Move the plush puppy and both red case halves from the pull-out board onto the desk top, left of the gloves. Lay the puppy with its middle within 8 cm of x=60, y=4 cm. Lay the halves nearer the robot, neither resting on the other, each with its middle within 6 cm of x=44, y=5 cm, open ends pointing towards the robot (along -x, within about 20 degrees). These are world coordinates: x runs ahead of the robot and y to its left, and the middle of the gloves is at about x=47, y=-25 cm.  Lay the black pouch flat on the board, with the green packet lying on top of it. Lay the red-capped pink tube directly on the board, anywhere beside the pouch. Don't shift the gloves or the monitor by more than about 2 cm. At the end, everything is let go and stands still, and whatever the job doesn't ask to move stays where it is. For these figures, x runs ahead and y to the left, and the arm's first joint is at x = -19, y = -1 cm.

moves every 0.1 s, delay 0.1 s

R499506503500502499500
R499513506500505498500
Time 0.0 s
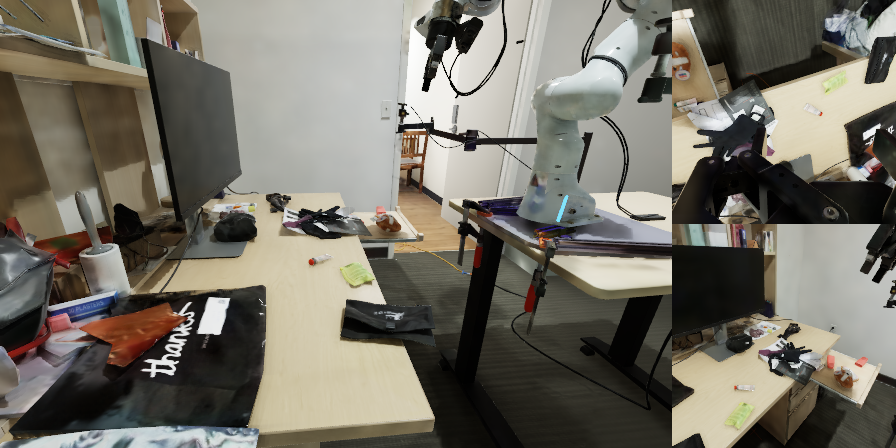C521 R569489495477593471490468406087e700424479

R497527514500510496500
R495539522500515495500
R494555531500521493500
R493566537500525491500
R493574541501528490500
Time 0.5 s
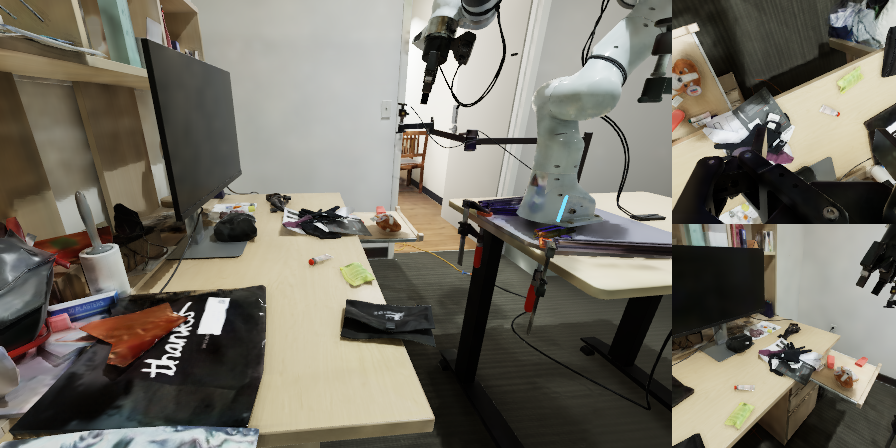C521 R568501500478594473475468409087e695422478

R492578543501530490500
R491580543501531490500
R491580543501531490500
R490580543501532491500
R490580543501532491500
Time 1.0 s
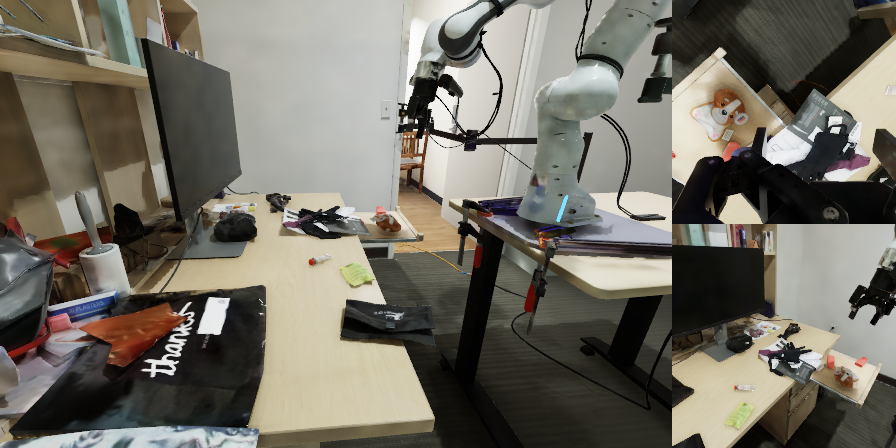C521 R566529514481596481441473424087e676416479

R490581544501532492500
R490581545501532492500
R489581546501532492500
R486581547502532492500
R484582548503532492500
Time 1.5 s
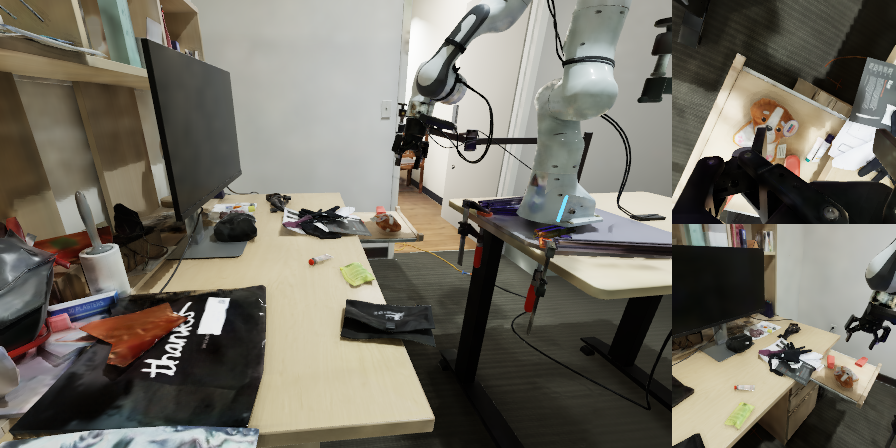C521 R566557528483598488414479454087e646416484

R482583548504531493500
R482582546504530494500
R483580544503528495500
R485572539503525496500
R485563535502523497500
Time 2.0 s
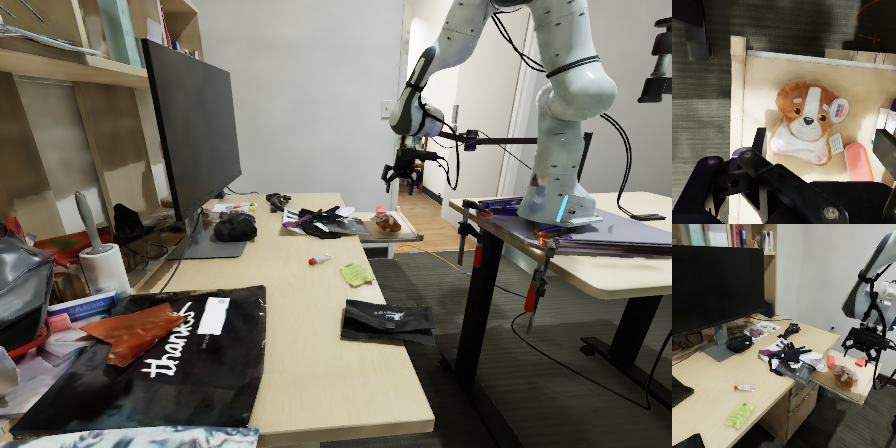C521 R563585542488599496402487488087e615429490

R486550526502519499500
R486539518502516500500
R487524511502511501500
R489513508501508501500
R490505506501505502500
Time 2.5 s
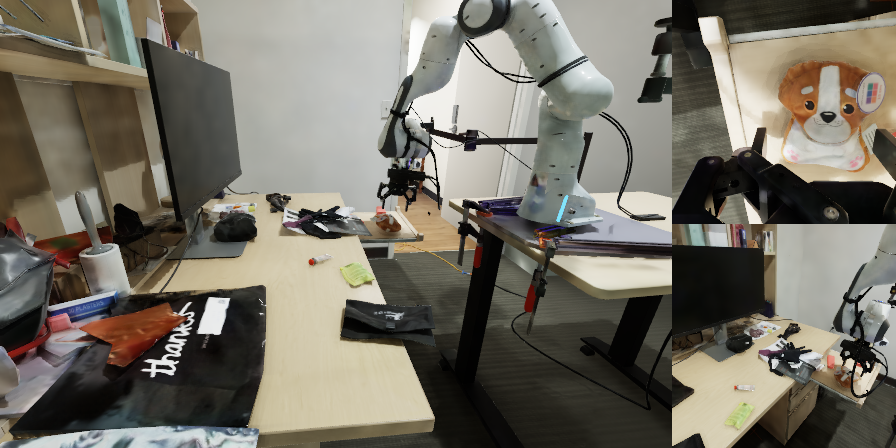C521 R562601548491600500401491506087e601443495

R492501506501504502500
R493499505501503502500
R494500504501503502500
R495500503
R497501502
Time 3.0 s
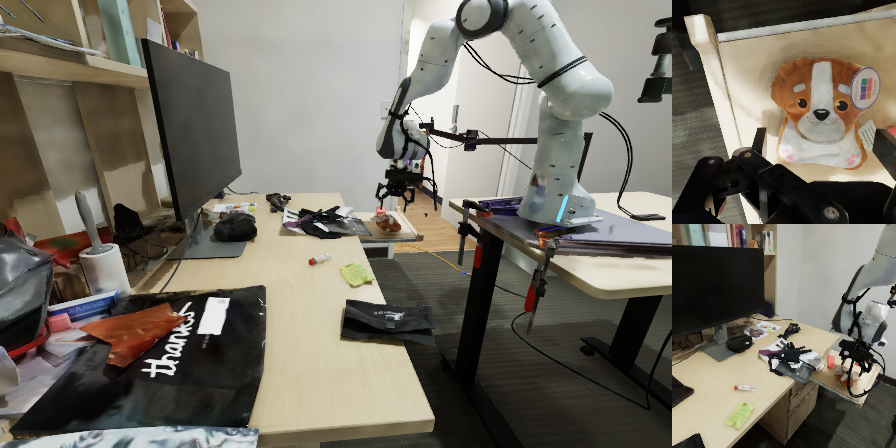C521 R560601549490599501401490509087e600444496

R499501501
hold
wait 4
R498507502
R496514503
R495522505
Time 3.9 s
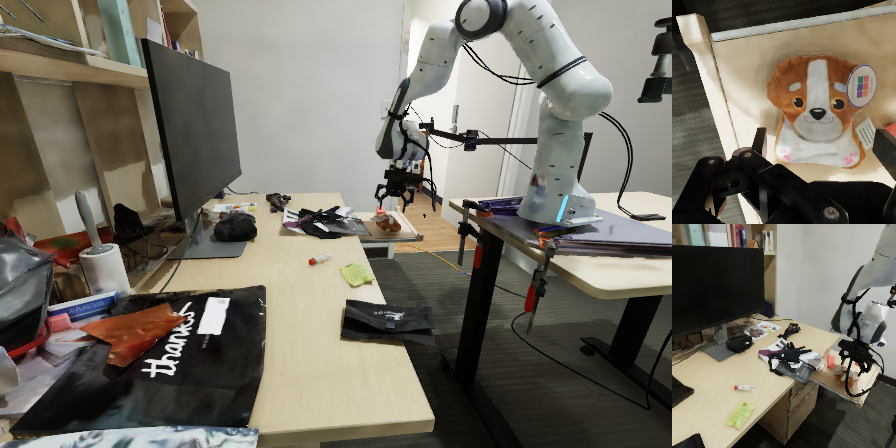C521 R559602550489599501401489511087e599445497

R495528507
R496529506
R497528505
R498523504500497500500
R498519503500497500500
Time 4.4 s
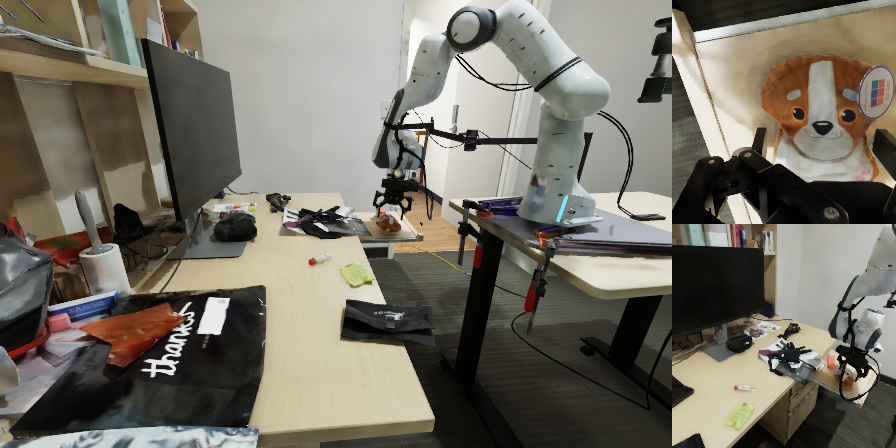C521 R558611550490599501401490513087e596451500

R498511503500497500500
R498505502500497500500
R499501502501497500500
R499500502500497501500
R500499501500497500500
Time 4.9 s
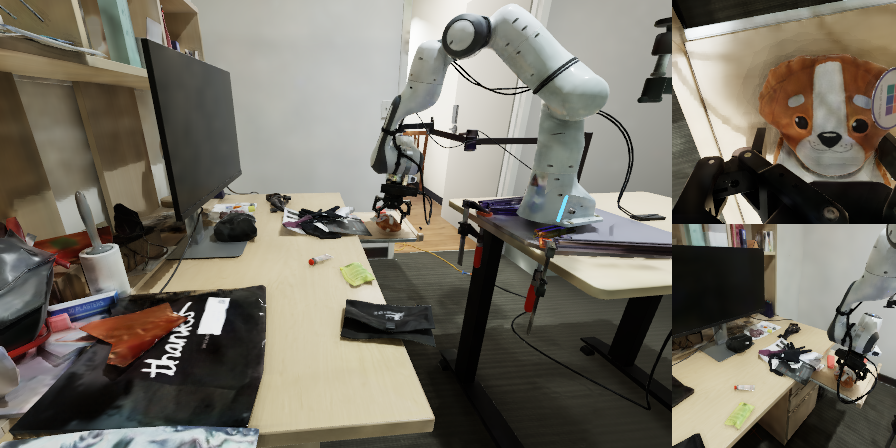C521 R558615551490600501401490513087e594455502

R500499501500497500500
R500499501500497500460
R500499501500498500460
R501500501500499500460
R501500501500500500460
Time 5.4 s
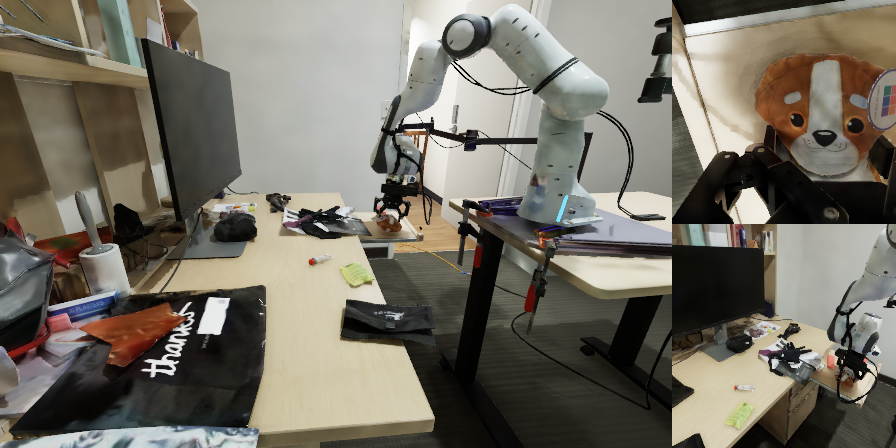C521 R558615551490599501401490510068e594455502

R501500500500500500460
R501500500500500500460
R501500500500500500460
R501500500500500500460
hold
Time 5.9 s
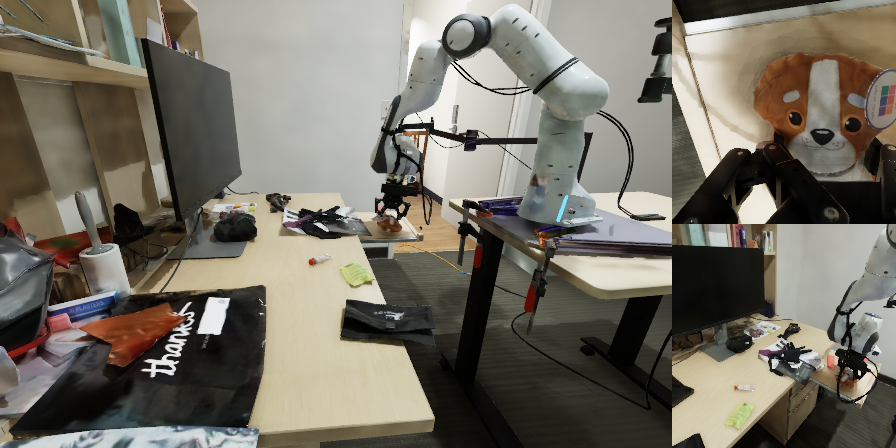C521 R558615551490599501401490510060e595455502

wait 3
R502489499
R503477499
R504463499
R505451496
R506450490
R507454486
R508467484497501499490
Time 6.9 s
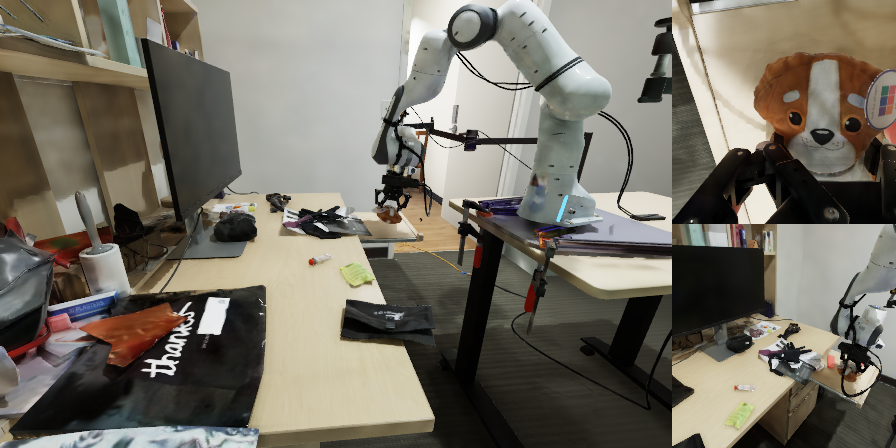C521 R558605555489599504401488509060e597449499

R508479484497501498490
R508488486497501498490
R507492487497501498490
R506493489497501498490
R504493490497501498490
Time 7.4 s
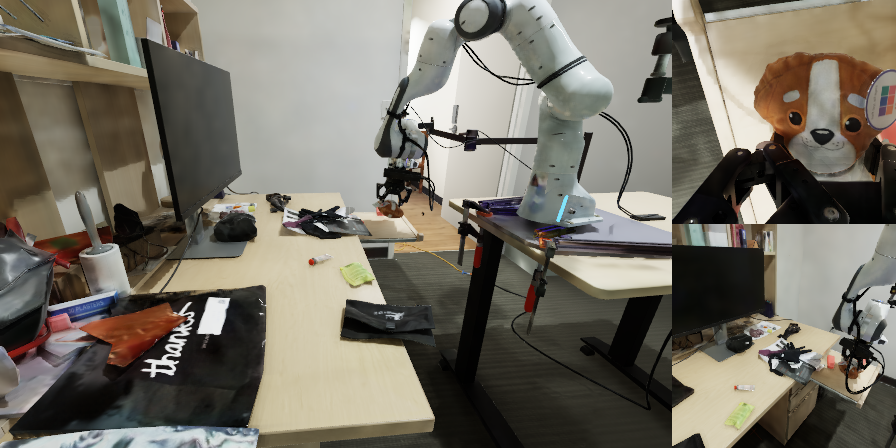C521 R559600553489599503401488509060e600444496

R503492491
R501493493
R501495496
R501498499
hold
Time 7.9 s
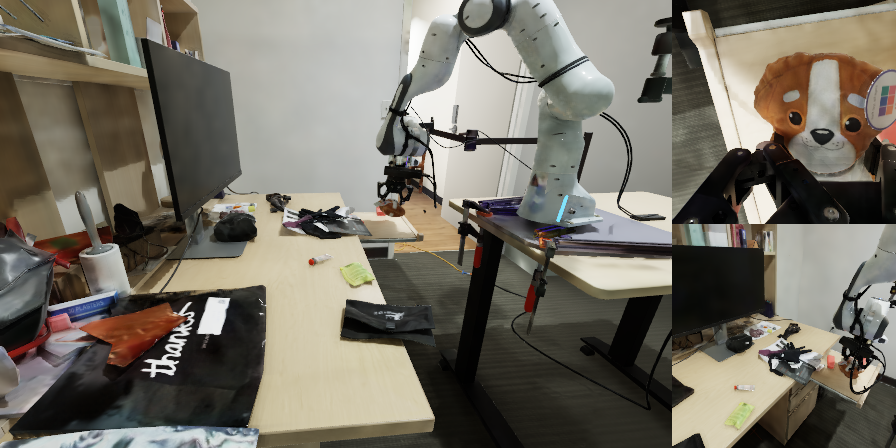C521 R560598551490599501401490510060e601442494

R500502502
R499502502
R499502501
R499502501
R499502501
R499502501
R499502501
R499502501
R495497492
R492492483
R486482464
R482472449
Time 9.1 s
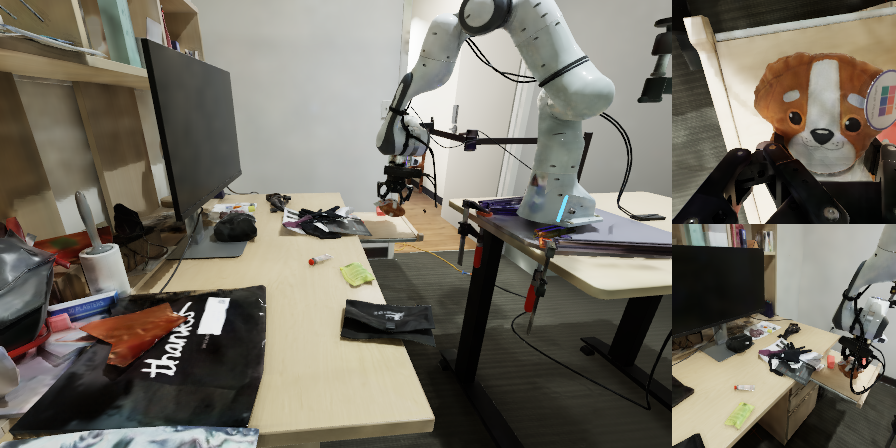C521 R558598549490600501401490510060e602441492

R479461434
R479454425
R479452420
R479453419
R476458421
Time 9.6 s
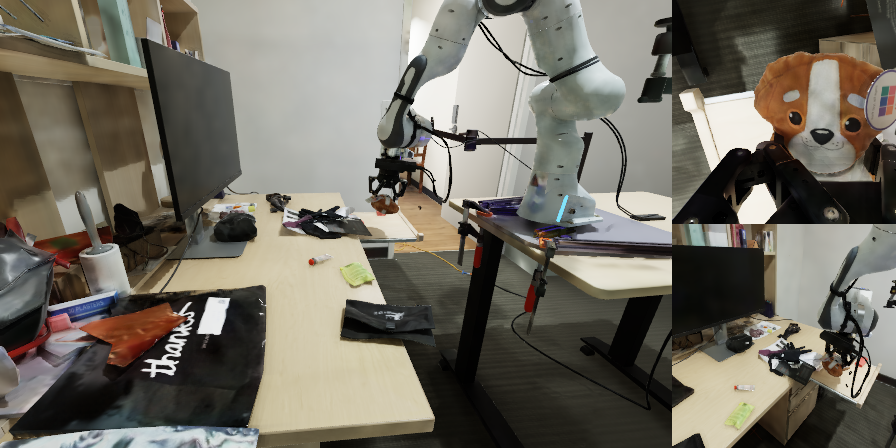C521 R547586525491600502401491509060e606434477

R472463423
R465471426
R459478428
R451486432
R443492436500500501490
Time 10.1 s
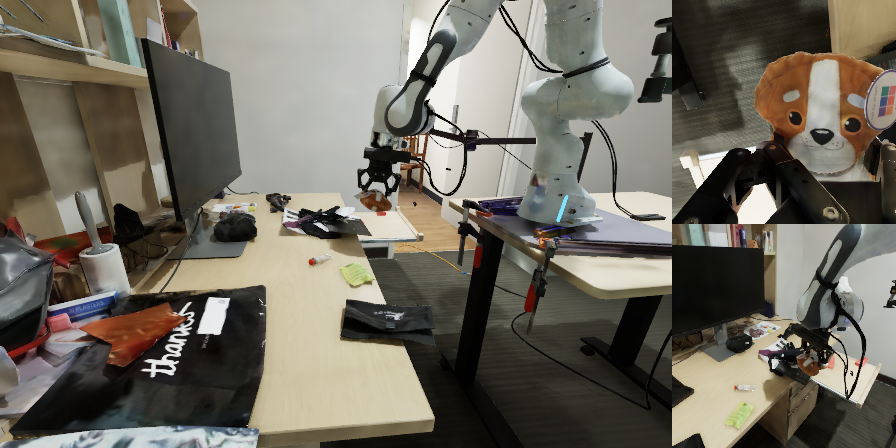C521 R534575495490600501401490509060e613429464

R436501442
R431510445
R427518445
R424522444
R423524443
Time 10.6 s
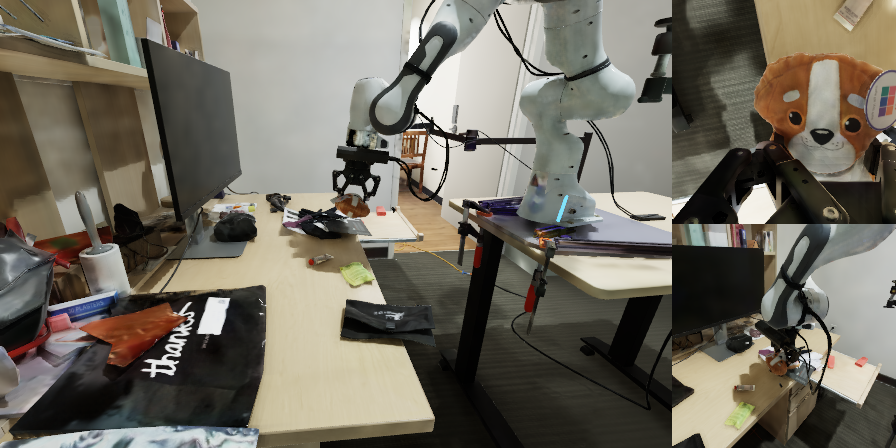C521 R513573472489599499401489509060e608435454

R422524442
R421524441
R421523440
R421523440
R422524440
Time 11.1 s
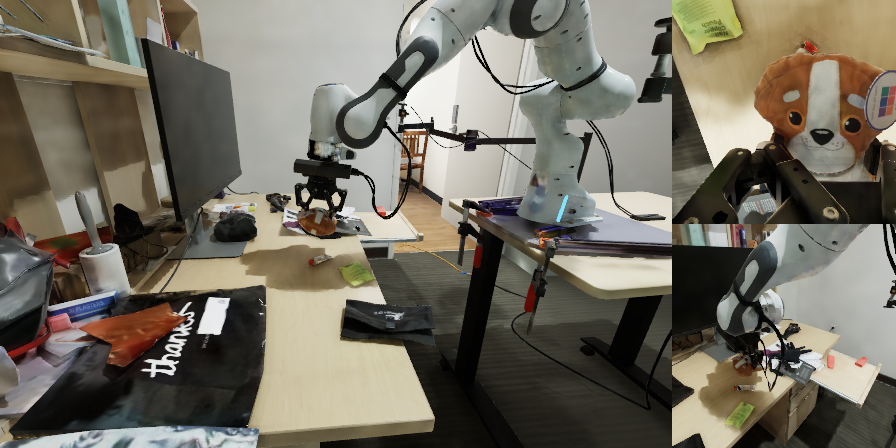C521 R489578451489599501401489510060e597453445

R431529448
R439535456
R456541472
R470545483
R481540491
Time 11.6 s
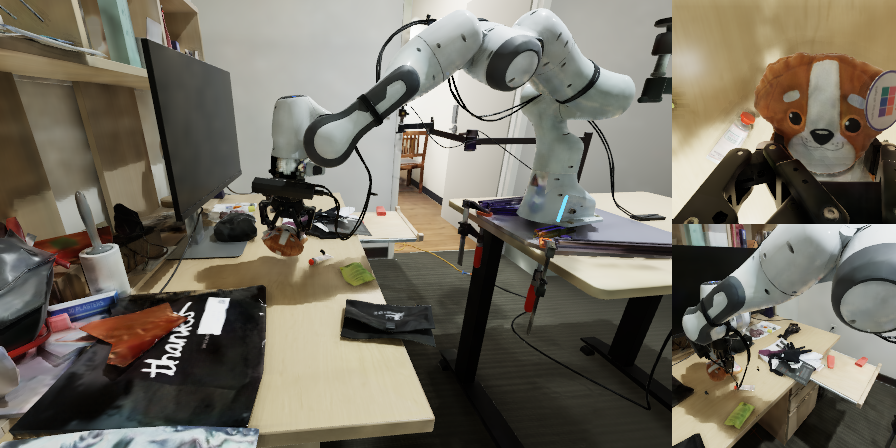C521 R470586436490599503401490510060e587475442

R487533492
R490520492
R491511490497499500490
R492505490497499500490
R494503491497499500490
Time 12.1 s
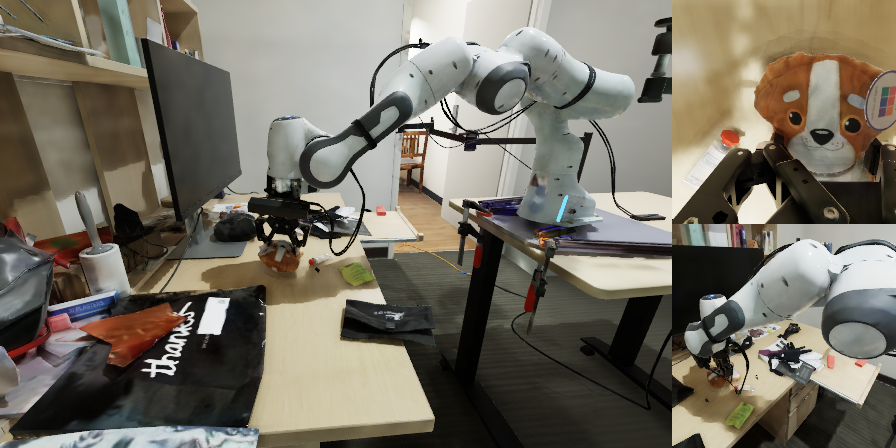C521 R468596436490599504401490509060e584486444

R495503492497499500527
R496504492497499500527
R497504494498499500527
R497504496499499500520
R499503498499499500510
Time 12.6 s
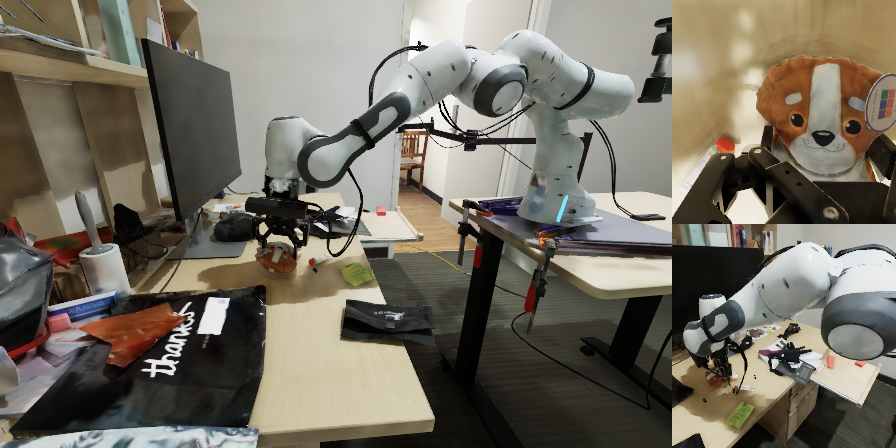C521 R466596435490599501401490509082e584487445

R499502499
R500500499
hold
hold
hold
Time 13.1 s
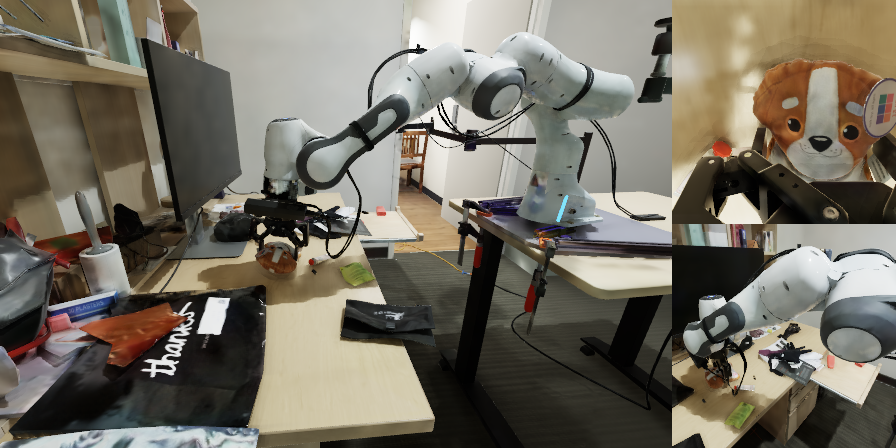C521 R466597434489599501401489509087e584488445

hold
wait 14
R502489500
R502478500
R506459499
R510444499
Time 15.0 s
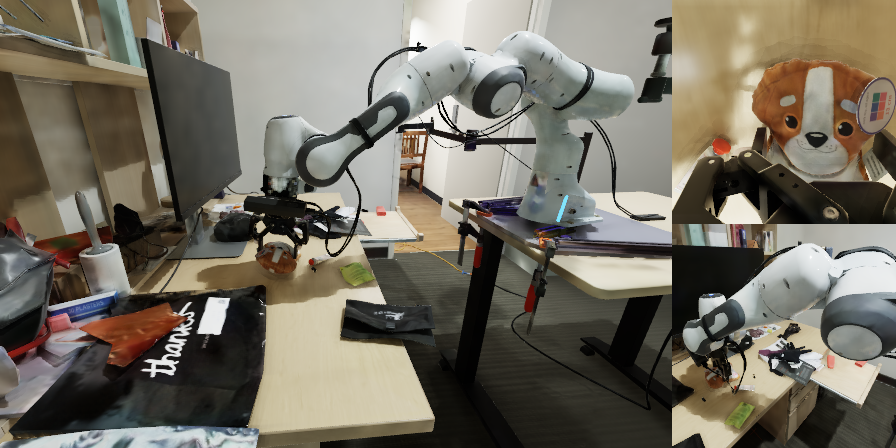C521 R465594434489599500401489508087e584486445

R534449495501495498500
R558459492502490496500
R579479490503485494500
R590492490504483495500
R593500493504481496500
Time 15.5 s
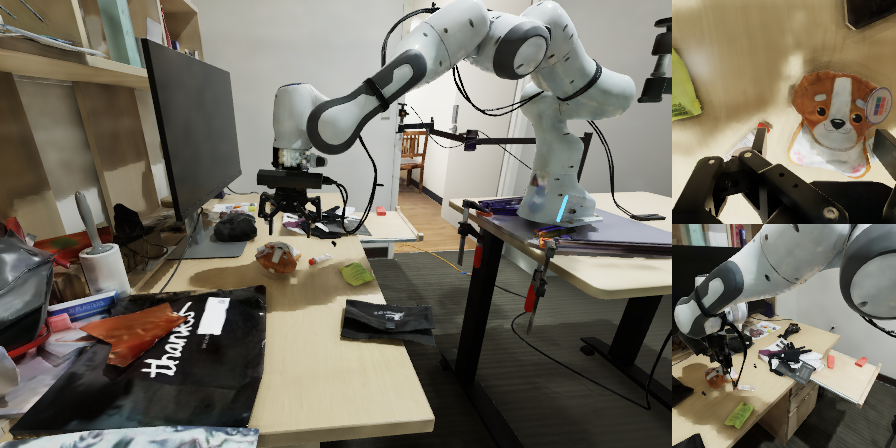C521 R478580429494600498400494498087e591467441

R593502495503480497500
R586504496503481498500
R578504497502482499500
R558513499501486500500
R540521502501490502500
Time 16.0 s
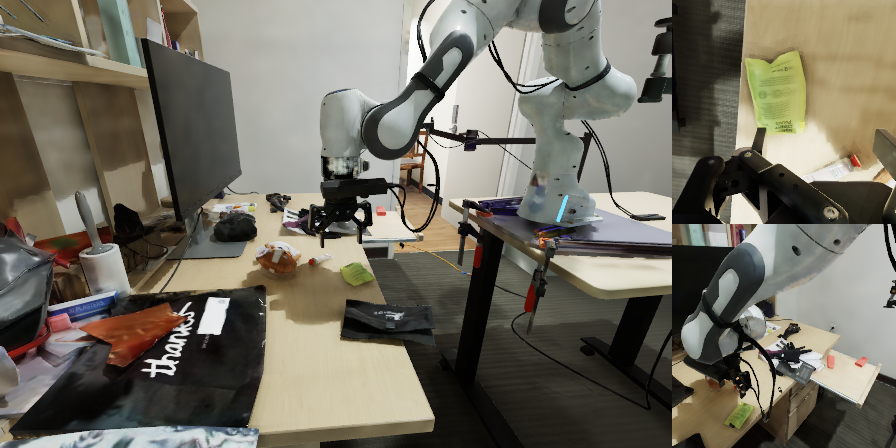C521 R509584423502600499403502476087e603450436

R519524505502493503500
R504524506502496504500
R495515505501498504500
R488509504501499504500
R486505504501499504500
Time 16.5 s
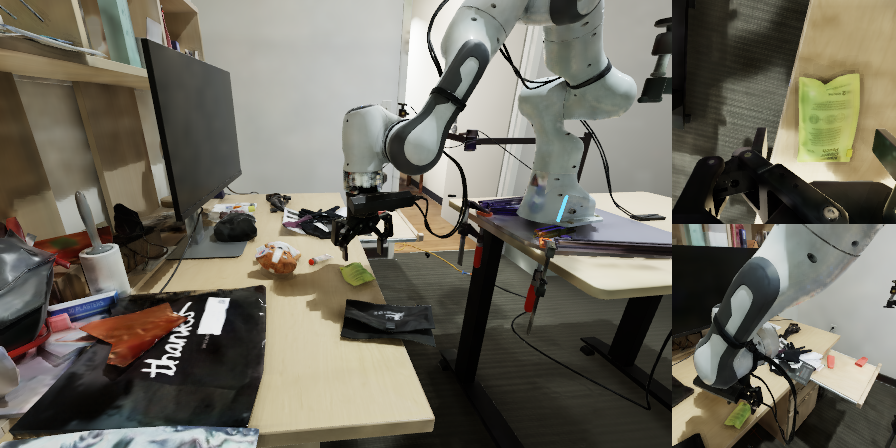C521 R520591422504600499405504469087e605448436

R485504504501500505500
R485504503501500505500
R485504503501500504500
R488504503501500503500
R491503502
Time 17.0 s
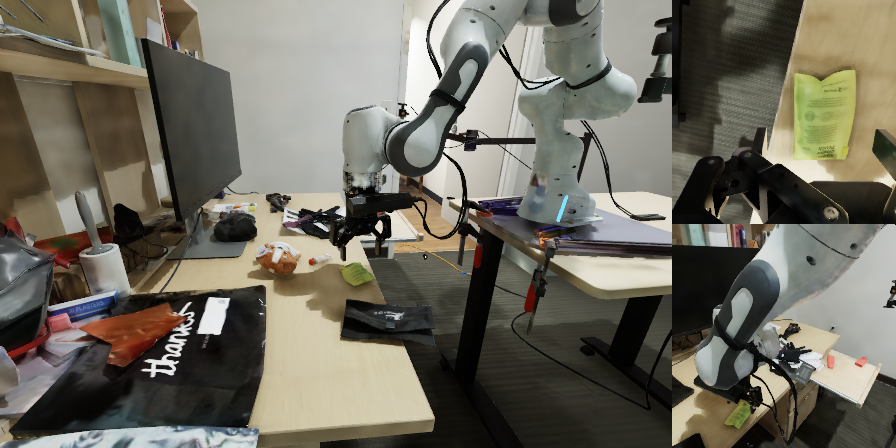C521 R519591423502600500405502469087e605448436

R493502500
R495501499
R497500499
R498500499
hold
